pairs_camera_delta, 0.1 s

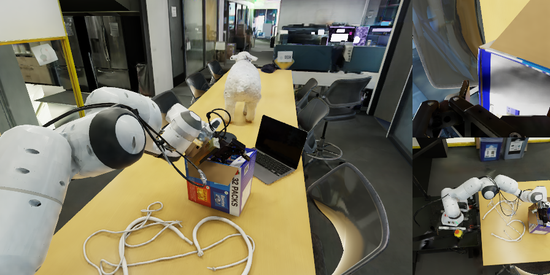R 138 110 940, 78 61 16, -56 55 62, 88. Camera 706, -1 -90 -44

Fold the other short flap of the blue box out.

position x=+4 y=-4 z=+5 rotation rx=-0.1 ry=+0.9 rz=+0.2
